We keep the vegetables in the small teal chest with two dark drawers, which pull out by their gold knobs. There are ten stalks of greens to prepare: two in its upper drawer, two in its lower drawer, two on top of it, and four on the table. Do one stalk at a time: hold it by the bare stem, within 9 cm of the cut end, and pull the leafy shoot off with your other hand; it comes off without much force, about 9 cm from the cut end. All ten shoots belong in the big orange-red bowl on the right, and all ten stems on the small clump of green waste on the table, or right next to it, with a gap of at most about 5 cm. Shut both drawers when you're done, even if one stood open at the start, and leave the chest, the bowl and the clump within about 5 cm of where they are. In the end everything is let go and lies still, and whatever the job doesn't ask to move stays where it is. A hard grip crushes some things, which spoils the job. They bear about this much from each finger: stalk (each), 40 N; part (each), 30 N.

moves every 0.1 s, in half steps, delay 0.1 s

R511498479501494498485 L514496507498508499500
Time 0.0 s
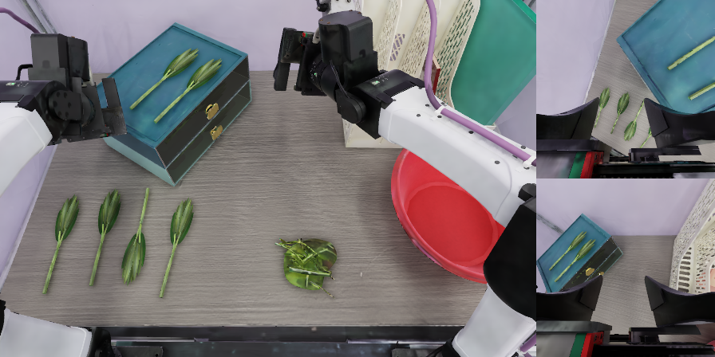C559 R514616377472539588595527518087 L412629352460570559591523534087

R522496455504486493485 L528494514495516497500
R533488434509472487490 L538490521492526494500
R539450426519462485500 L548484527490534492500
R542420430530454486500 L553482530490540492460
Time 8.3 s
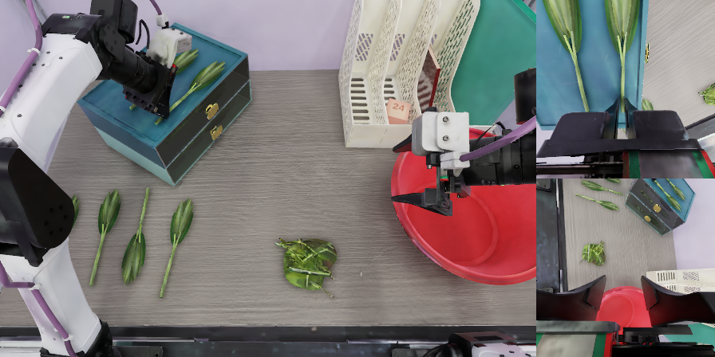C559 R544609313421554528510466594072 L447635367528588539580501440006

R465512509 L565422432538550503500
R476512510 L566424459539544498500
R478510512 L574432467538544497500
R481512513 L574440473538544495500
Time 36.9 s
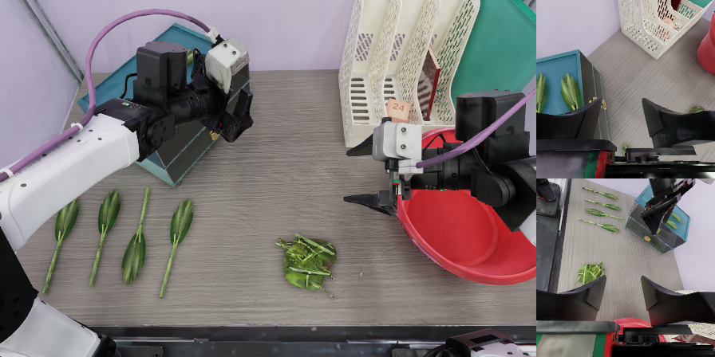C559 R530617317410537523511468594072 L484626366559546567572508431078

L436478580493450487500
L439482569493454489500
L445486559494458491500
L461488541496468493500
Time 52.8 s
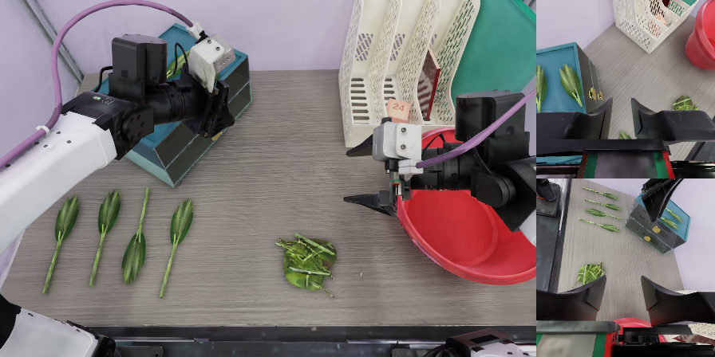C559 R530617317410537523511468594072 L480622358562552560569501428034

L419526564468450502500
L424528552468454504500
L433530544470458503500
L449532527476468504500
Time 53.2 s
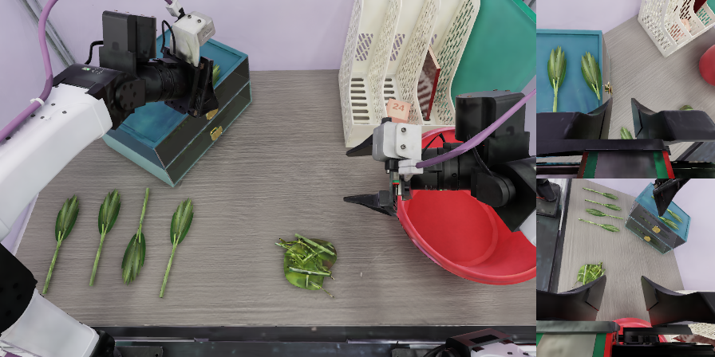C559 R530617317410537523511468594072 L472622367550558565581495442034

L452532522476470504500
L455530519478472503500
L458524523482476502500
L458524523484478504500
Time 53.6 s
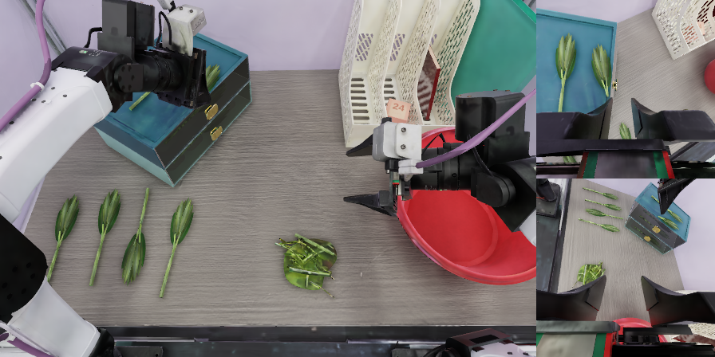C559 R530617317410537523511468594072 L467622371541564565588491453034

L459526518484480504500
L464526519484480504500
L467526517486482503500
L467526517486482503500
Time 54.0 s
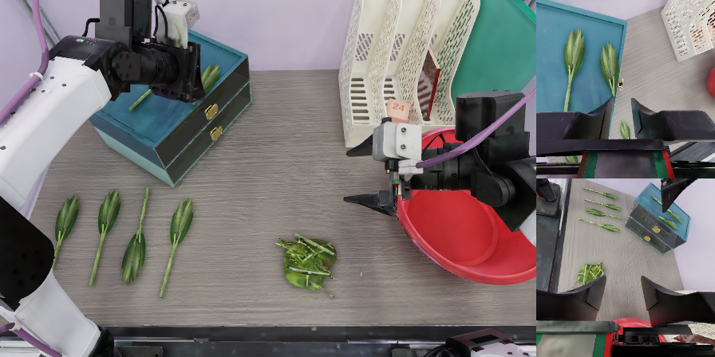C559 R530617317410537523511468594072 L464623372537567565590491458034

L467524517488482503500
L466522519488482503500
L469522516490484502500
L472522513490488502500
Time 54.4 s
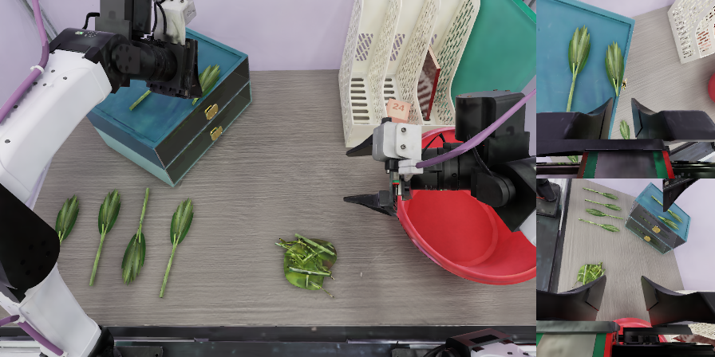C559 R530617317410537523511468594072 L462623374534569564592490462034

L477524508492490502500
L479524507492492502500
L480522509494492501500
L480522509494492501500
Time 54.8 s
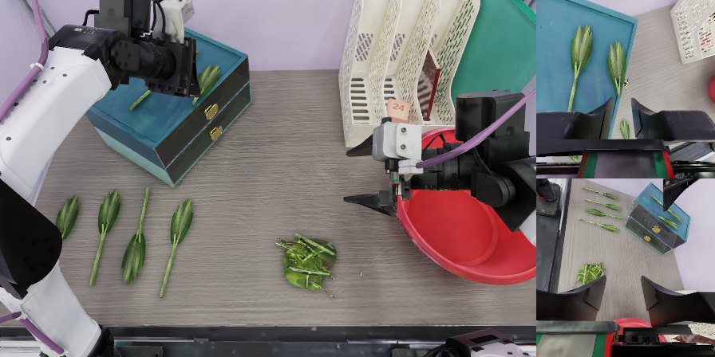C559 R530617317410537523511468594072 L462623374533570563593490464034

L484520508496492501500
L489512505498494500500
L497504503
hold
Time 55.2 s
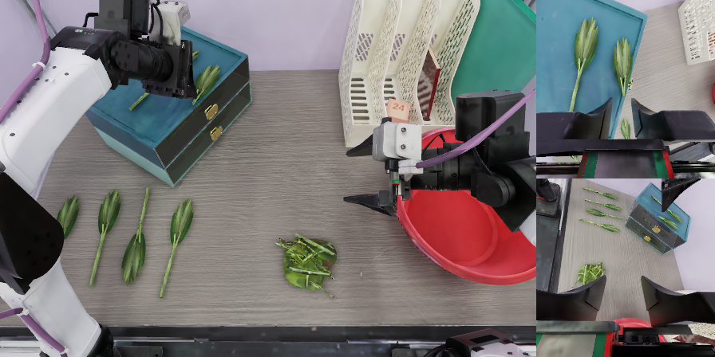C559 R530617317410537523511468594072 L459625375530572563594490467034

hold
L505510503
L508520506
L510528508
L511534510
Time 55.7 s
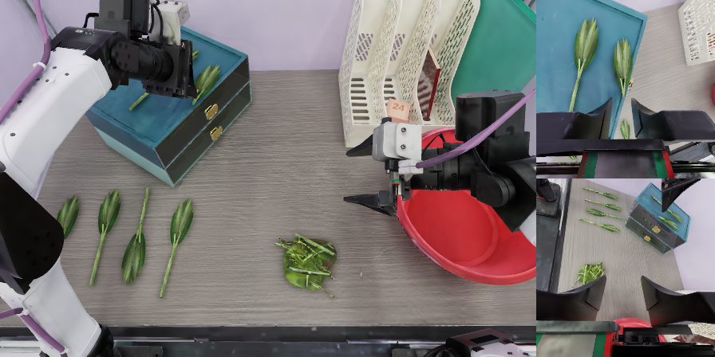C559 R530617317410537523511468594072 L459626375530571563594490467034

L510530508
L510526508
L510524508
L510522508
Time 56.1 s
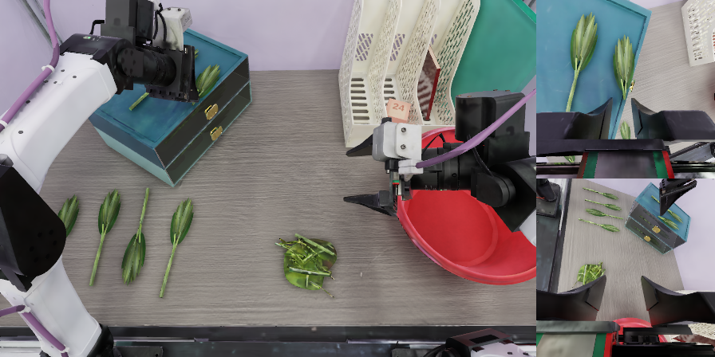C559 R530617317410537523511468594072 L459629376529572563594489468034

L508524508
L508528508
L507522504
L507518502
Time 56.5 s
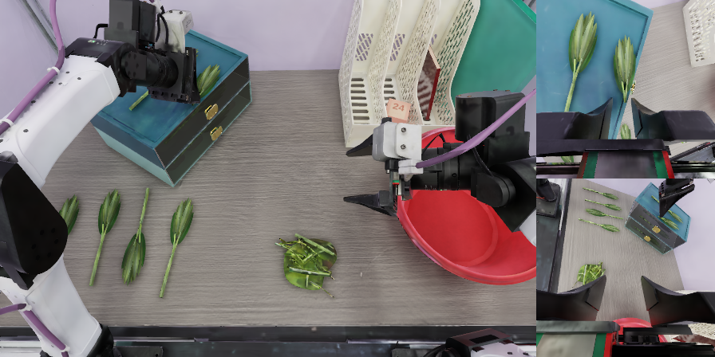C559 R530617317410537523511468594072 L460631377529571563594490468034

L507512502
L507510502500504500494
L508512500500504500494
L506510499500502500488
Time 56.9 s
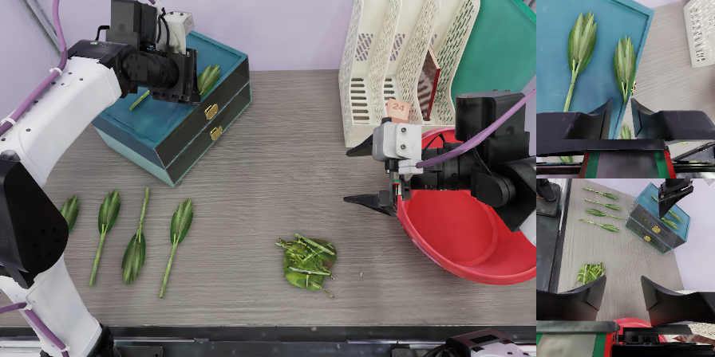C559 R530617317410537523511468594072 L460632378530571564594490468029

L504508499500502500488
L504500499500502500488
L504500499500502500489
L504500499500502500491
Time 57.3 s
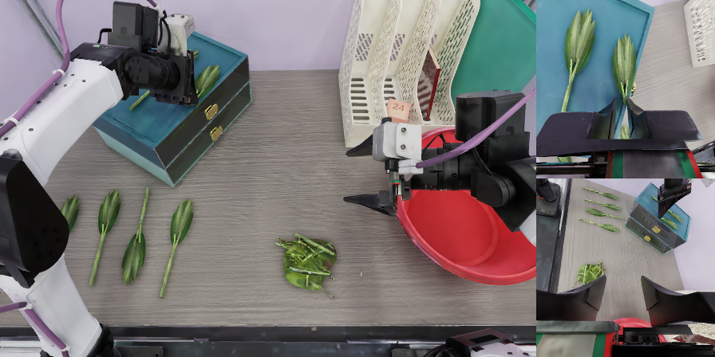C559 R530617317410537523511468594072 L460633378530571563594489468013

L502500500500502502493
hold
hold
hold
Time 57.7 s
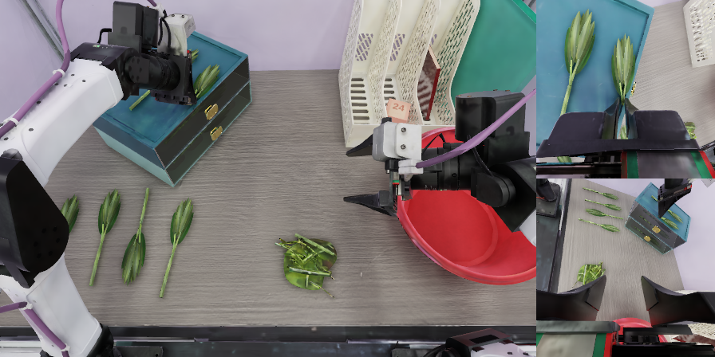C559 R530617317410537523511468594072 L460633378530571564594489468007

hold
hold
hold
hold
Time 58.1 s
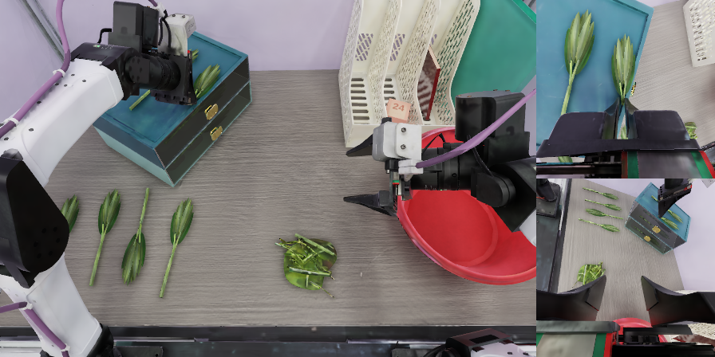C559 R530617317410537523511468594072 L460633378530571564594490467007

L501492498
L501482498
L501460498
L500436498
L498418500
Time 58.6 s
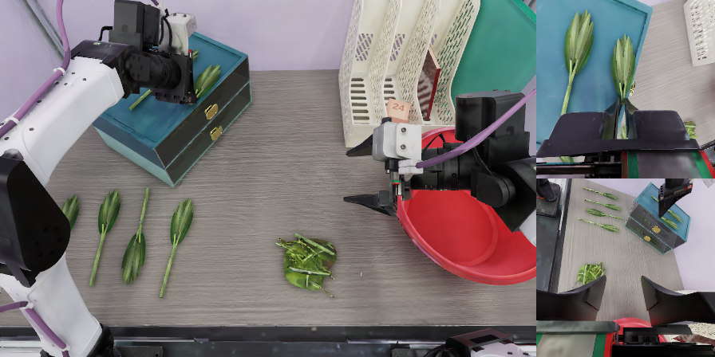C559 R530617317410537523511468594072 L461631378530572563594490467007

L496412499
L494442493
L495474489494498500500
L494500485492498500500
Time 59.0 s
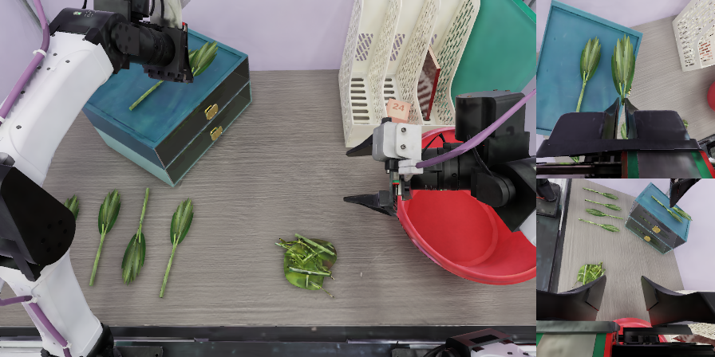C559 R530617317410537523511468594072 L461619379530570565594490466007

L495502489494498500500
L497492495
L498488499
L498488499
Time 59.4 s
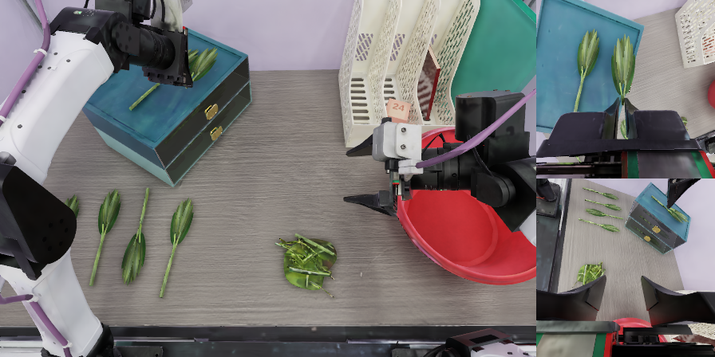C559 R530617317410537523511468594072 L461621378530572562594490467007

L498486500
L499486502
L499488502
L498490500
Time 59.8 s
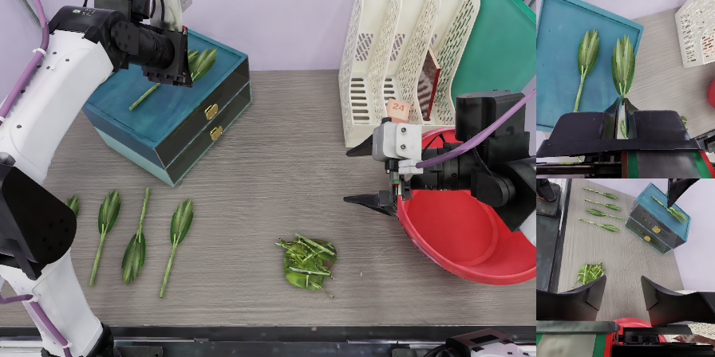C559 R530617317410537523511468594072 L461620378530572563594490467007

L498496500
L498496500
hold
hold
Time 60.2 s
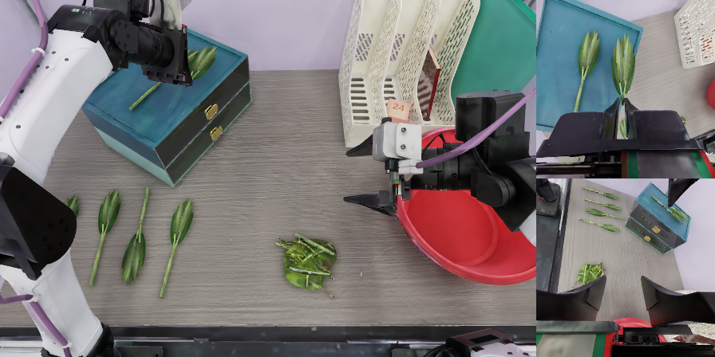C559 R530617317410537523511468594072 L461620378530572563594489467007

L509494487502510501500
L520490474505518505500
L538486455510532508500
L554480437515546509500
L566472428521554509500
L571466431525560508500
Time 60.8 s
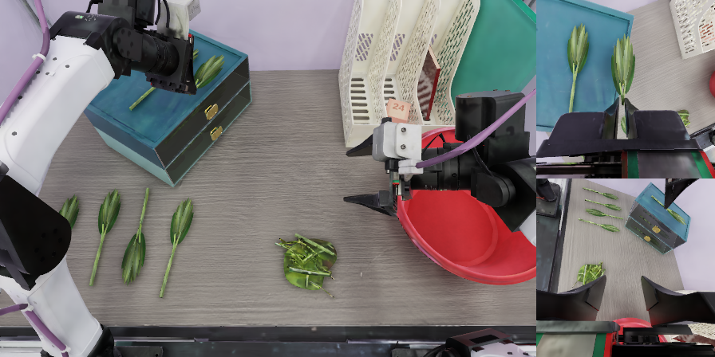C559 R530617317410537523511468594072 L464621372534573559590493457007

L570472433527560508500
L568480435525560508500
L568492433523560509500
L570496433523560509500
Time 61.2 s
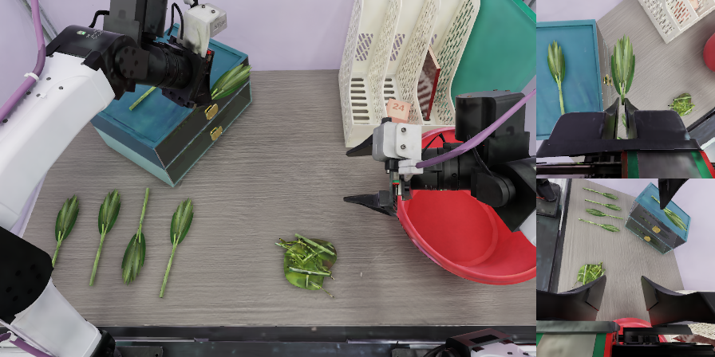C559 R530617317410537523511468594072 L474618361547569555576501435007

L569500431525560508500
L567502431525560508500
L567504431525560508500
L565504432525560508500
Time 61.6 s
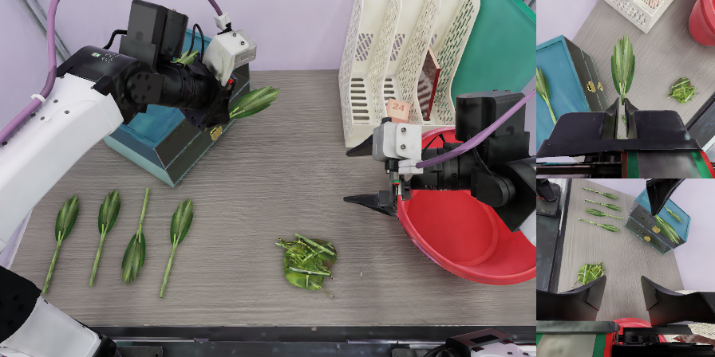C559 R530617317410537523511468594072 L484619349558568545553510416007

L565510432524560506500
L565512430524560506500
L565514430522560507500
L564514428522560507500
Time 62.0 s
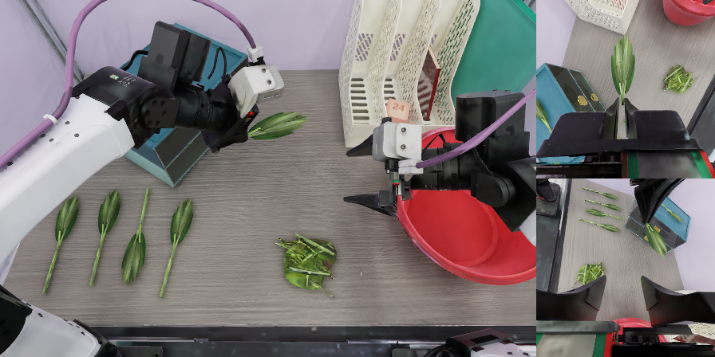C559 R530617317410537523511468594072 L493621339565568534529520406007

L547508449517546504500
L541510450517542502500
L536508456515538502500
L534510456513536503500
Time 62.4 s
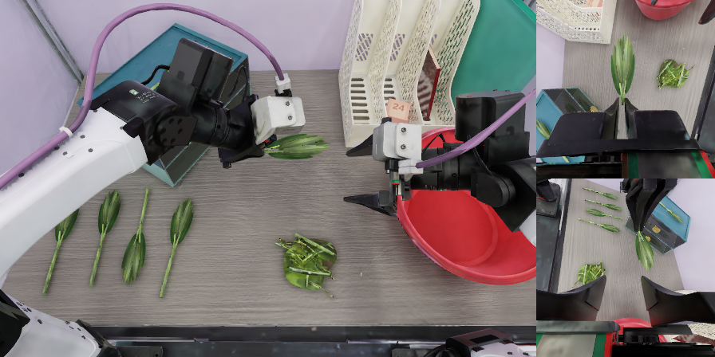C559 R530617317410537523511468594072 L499623333569568526510527404007

L536508454511534501500
L529510460509530502500
L524514463507526502500
L520512466506524500500
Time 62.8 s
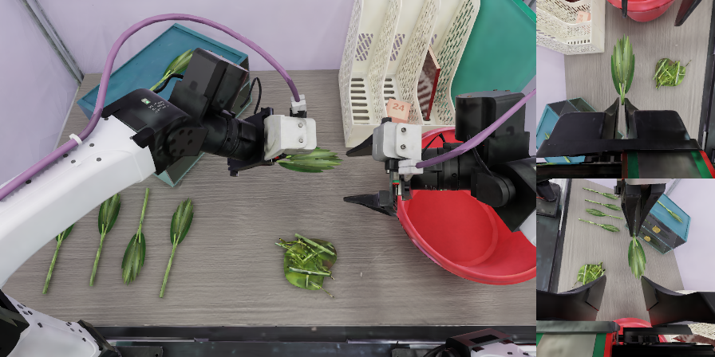C559 R530617317410537523511468594072 L504623329570568521498531405007

L516514467502518501500
L515514469502514500500
L517510469501510498500
L515510469501508498500
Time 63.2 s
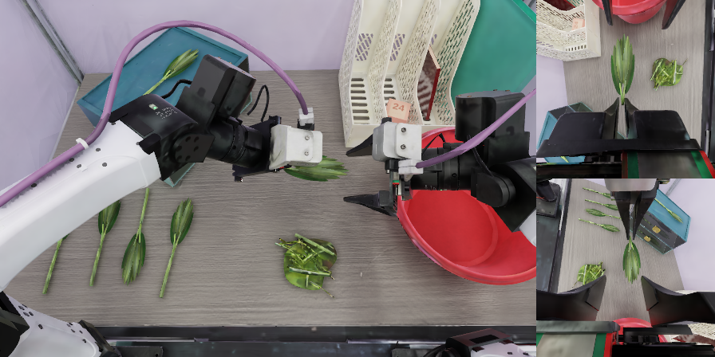C559 R530617317410537523511468594072 L506624326571568518492532406007

L515506476501506498500
L510502483
L505502488
L502504491
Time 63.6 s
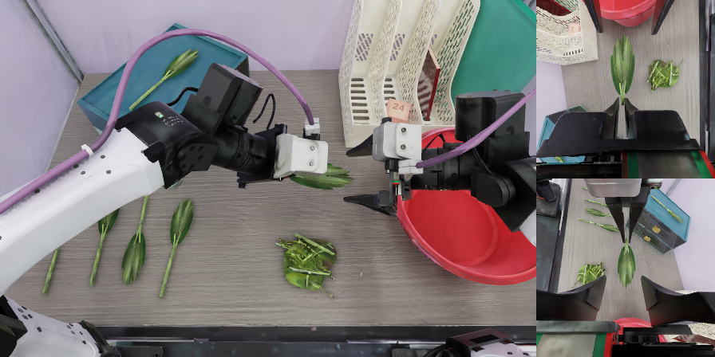C559 R530617317410537523511468594072 L508625324571568516490533406007

L502504491
L500504492
L500502492
L501500496
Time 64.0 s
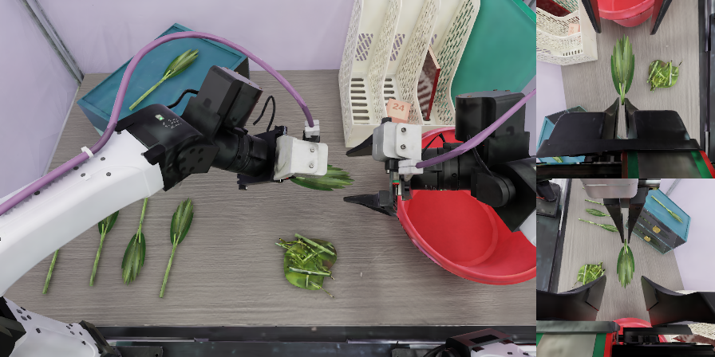C559 R530617317410537523511468594072 L508626323572568516490533406007

hold
hold
hold
hold
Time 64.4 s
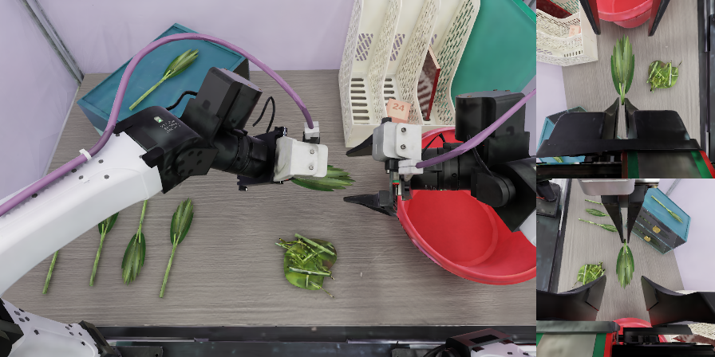C559 R530617317410537523511468594072 L508625323572567516490534406007

hold
R489510507
R479520514
R471530518
R471540526
R478542528497506497500
R483536529500508498500
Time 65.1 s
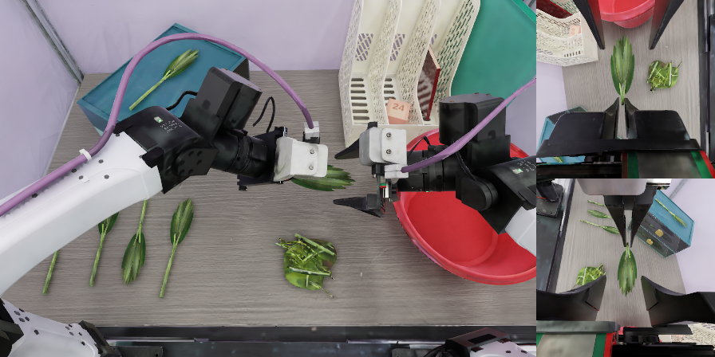C559 R525621318409537520508468594072 L508625323572567516490534406007

R490526525501508498500
R493524522501508498500
R495522522500508498500
R495526520500506498500
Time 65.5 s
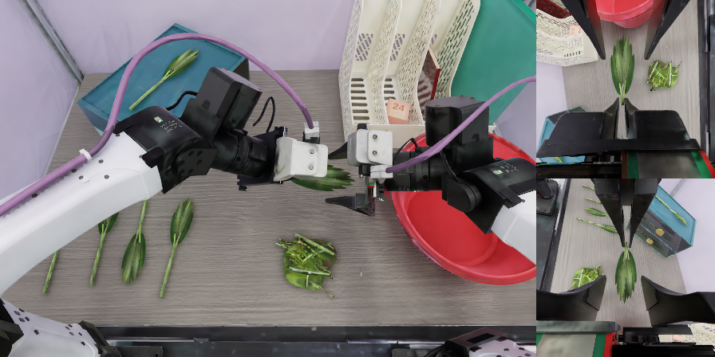C559 R523623320410537521508466594072 L508625323572567516490534406007

R494530518498506499500
R494530518498506499500
R494526516498506499500
R498522515498506499494
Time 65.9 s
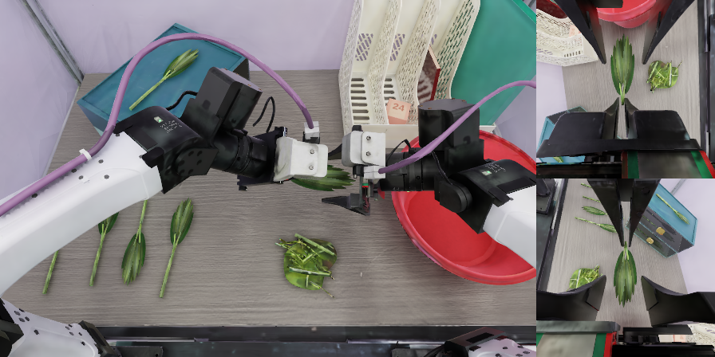C559 R522626321410537521508467594072 L508625323572567516490534406007

R499518513500506498494
R502516510498506499488
R502514510498506499488
R502514508498506499488
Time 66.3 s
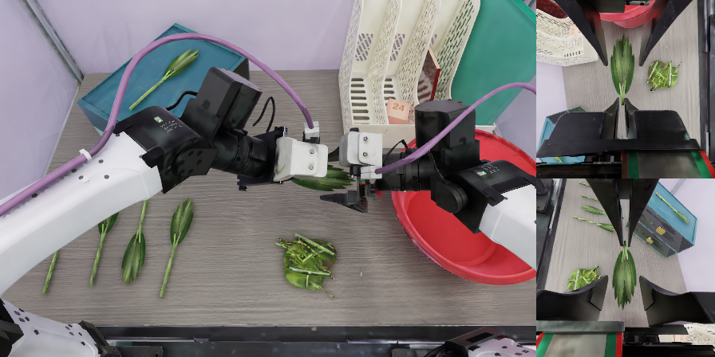C559 R522626322410537522509467594059 L508625323572567516490534406007

R502514508498506499488
R502514508498506499488
R502512508498504499488
R501508506498502499488
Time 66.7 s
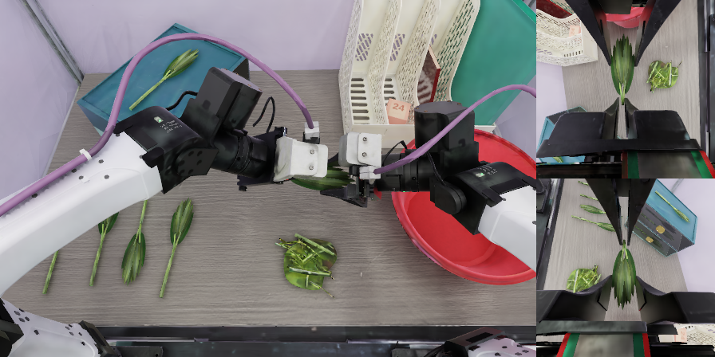C559 R522627322410537523510467594044 L508625323572567516490534406007

R501506504498502499488
R502504501498502499488
R502504501498502499488
R502504501498502499494
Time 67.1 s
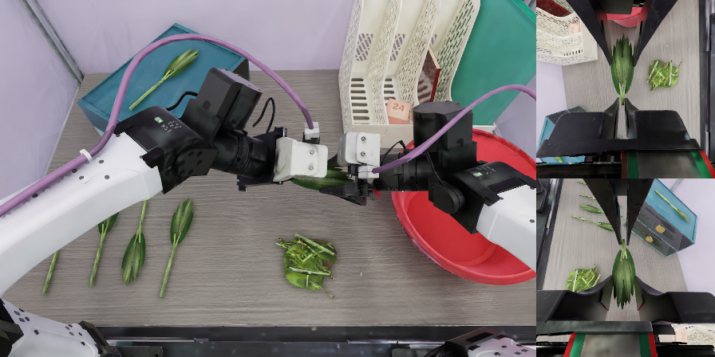C559 R522628323410537523510467594042 L508625323572568517490534406007

R502504501498502499494
R502504501498502499494
R502502501500502498504
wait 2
L502498500500502498524
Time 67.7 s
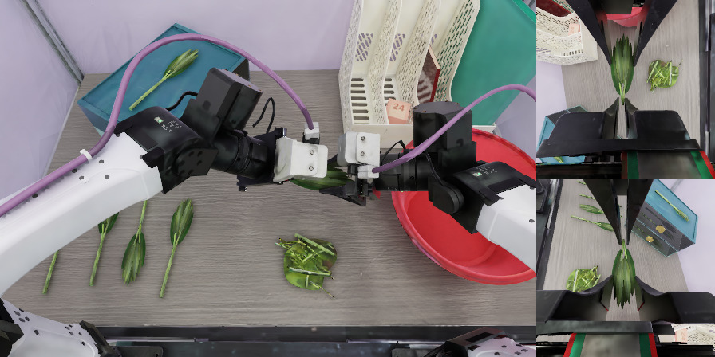C559 R521628322410537523510467594042 L508625323572568517490533406007

L502498500500502500524
L502498500500502500519
R497494495
R496492493
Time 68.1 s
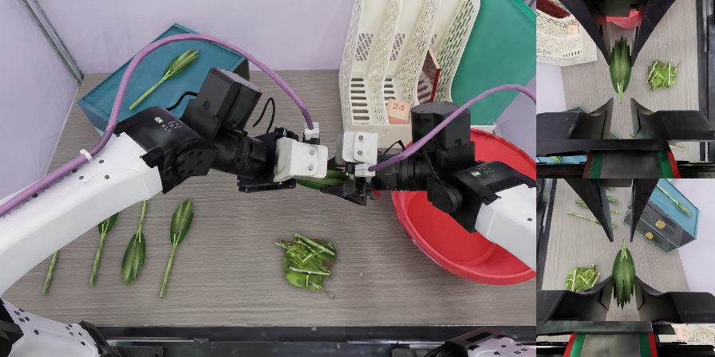C559 R522629323412539525512468594042 L508625323572567516490533406030

R496492493
R497492495
R523492494496506501500 L486488501502498500510
R552492493489518499500 L473478501503498497510
R572492492485526498500 L448472515501488496507
R585492495481534497500 L426466527500478492500
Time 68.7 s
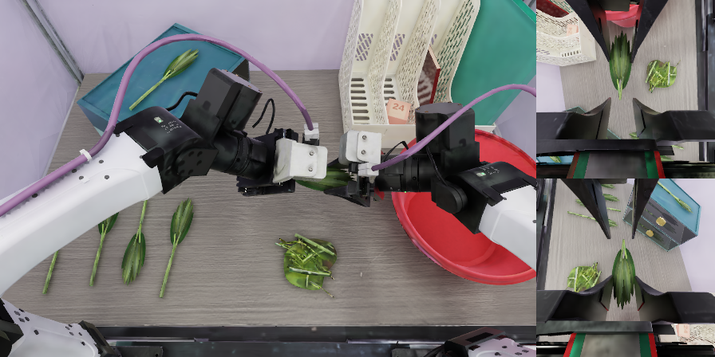C559 R527628323413541528517470594042 L507625322572568515490532406040

R579500493480532495500 L416468536500472492500
R574508492478530493500 L413482538496468493500
R575508494477530491500 L419498539490468494500
R578504497479532491500 L418508543486466495500
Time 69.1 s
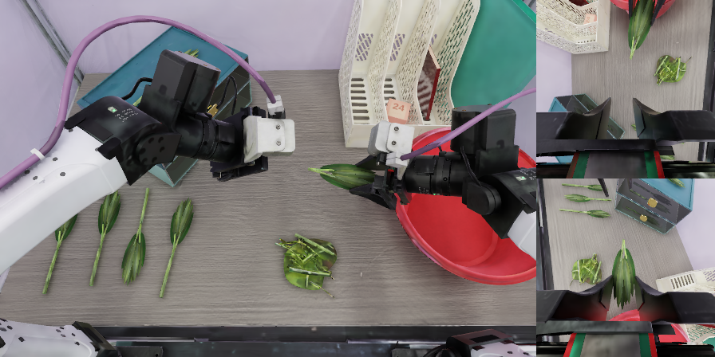C559 R538629322419546536530479593042 L495619330572564527505534406040

R558496500486526493500 L437510530486474495500
R559486504490526494500 L437510530486474495500
R561480505490526494500 L436510531484472496500
R574478508490532492500 L422508542483468496500
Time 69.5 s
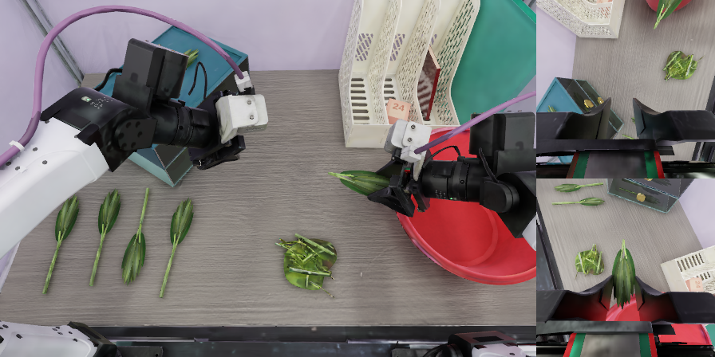C559 R545631320424551540539486591042 L486619336569564533517531406040

R558478508492524494500 L438508534485474498500
R559482504492524492500 L443506537485474498500
R563482503490526492500 L444506541484474496500
R575482504487530491500 L430508551481468497500
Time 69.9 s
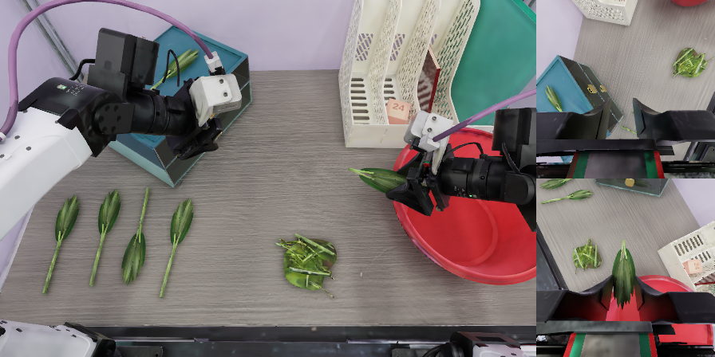C559 R554630321431556546550491586042 L476620342565565539529526408040

R559484504492524492500 L440506542484472496500
R558488502490522492500 L442508539484472496500
R562492501488524493500 L441508537483472496500
R577490503485530491500 L430506549483468496500
